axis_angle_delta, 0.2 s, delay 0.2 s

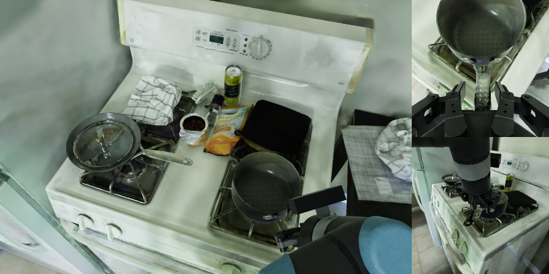R 421 -109 143, 34 25 -91, 57 -82 -1, 44. Camera 147 -2 778, 57 19 -80, 31 -95 0

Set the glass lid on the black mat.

position: -0.6 -0.6 2.0; rotation: -0.60 -0.79 -0.09 0.3; gripper: 4.4
